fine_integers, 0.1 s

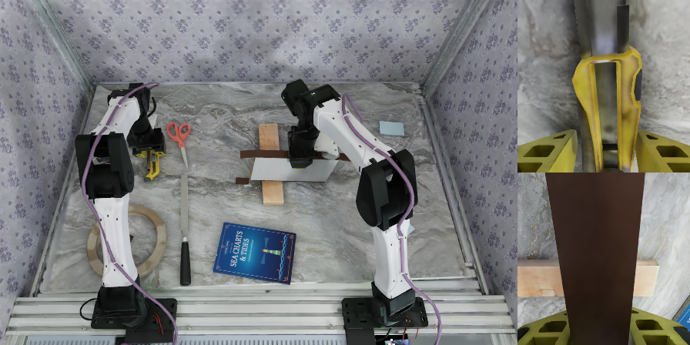R 376 -99 126, 1 12 -99, -100 -4 -2, 22. L 466 328 14, -1 -1 -100, 12 -99 0, 36. Camera -144 3 971, 49 0 -87, 0 -100 0
37599,-9906,12623,-21913,21106,1195,2198,46626,32827,1362,31311,1924,-238,3575

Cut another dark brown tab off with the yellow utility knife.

37537,-9894,12225,-22080,21176,1248,0,46727,32728,1662,31311,1922,-244,5212
